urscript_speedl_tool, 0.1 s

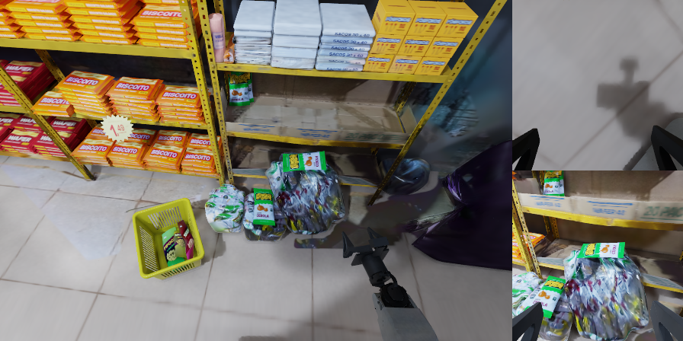R 334 789 334, -16 17 97, 99 0 17, 84. L -449 1126 -106, -8 94 33, 75 -16 64, 89. Base. Camera 1430, 0 80 60, 100 0 0

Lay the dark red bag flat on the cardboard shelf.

speedl(in_tool([0.000, 0.000, 0.000, 0.00, 0.00, 0.00]), a=5) # right
rq_move(17) # right
speedl(in_tool([0.000, 0.000, 0.000, 0.00, 0.00, 0.00]), a=5) # left
rq_move(5) # left
set_base([0.051, 0.006, -0.03])
